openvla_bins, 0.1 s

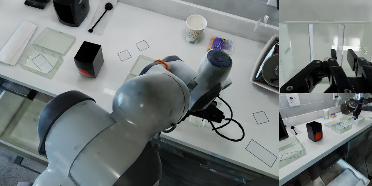R 210 62 987, -1 45 89, -95 -27 13, 22. Camera 962, 0 -45 -89

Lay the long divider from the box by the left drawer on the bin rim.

126 122 119 128 127 125 67
